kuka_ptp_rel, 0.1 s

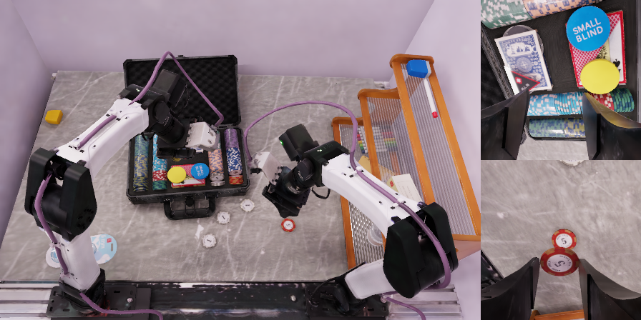R joints 28 83 58 -53 -18 -36, 216 -158 99, 5 36 -93, 91 -40 -11, 39. L joints -26 107 91 -58 18 73, 361 114 137, 12 -41 -90, -97 14 -19, 54. Camera -166 1 953, 52 -5 -86, -1 -100 5

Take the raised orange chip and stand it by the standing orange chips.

R: PTP_REL {A1 0.25, A2 0.64, A3 1.02, A4 -0.44, A5 -0.84, A6 -1.12}
R: GRIP(26.0)
L: PTP_REL {A1 -0.19, A2 -3.32, A3 -3.97, A4 2.72, A5 1.80, A6 2.28}
L: GRIP(49.5)
